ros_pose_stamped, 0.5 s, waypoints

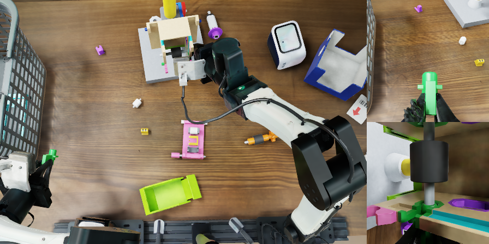R 479 -4 150, 77 41 -48, 50 7 86, 14. L 162 356 198, 81 -20 -55, -19 -98 8, 7. Camera 44 41 903, 29 0 -96, -2 -100 0
right_pose: {position: {x: 0.4791, y: -0.0040, z: 0.1503}, orientation: {x: 0.504, y: 0.699, z: 0.457, w: 0.222}}
right_gripper: {position: 0.0136}
left_pose: {position: {x: 0.1622, y: 0.3557, z: 0.1983}, orientation: {x: 0.879, y: -0.067, z: 0.466, w: 0.080}}
left_gripper: {position: 0.0074}

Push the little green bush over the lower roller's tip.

right_gripper: {position: 0.0000}
left_pose: {position: {x: 0.2270, y: 0.2700, z: 0.2713}, orientation: {x: 0.790, y: -0.347, z: 0.498, w: 0.091}}
left_gripper: {position: 0.0000}
